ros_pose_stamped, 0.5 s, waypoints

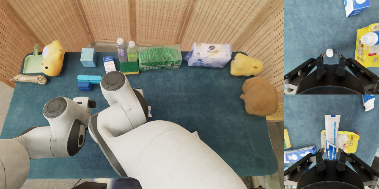R 449 73 106, 0 0 -100, -99 -15 0, 55. L 371 213 62, 1 -8 -100, 8 -99 8, 47. Camera 263 -20 831, 35 2 -93, 8 -100 1
right_pose: {position: {x: 0.4489, y: 0.0733, z: 0.1058}, orientation: {x: -0.758, y: 0.652, z: 0.000, w: 0.001}}
right_gripper: {position: 0.0547}
left_pose: {position: {x: 0.3714, y: 0.2125, z: 0.0621}, orientation: {x: 0.998, y: 0.042, z: 0.001, w: 0.038}}
left_gripper: {position: 0.0473}

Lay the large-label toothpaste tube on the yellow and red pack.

right_pose: {position: {x: 0.4237, y: 0.0227, z: 0.1413}, orientation: {x: -0.759, y: 0.651, z: 0.006, w: 0.004}}
right_gripper: {position: 0.0548}
left_pose: {position: {x: 0.3642, y: 0.1957, z: 0.1298}, orientation: {x: 0.985, y: -0.124, z: 0.075, w: 0.092}}
left_gripper: {position: 0.0475}
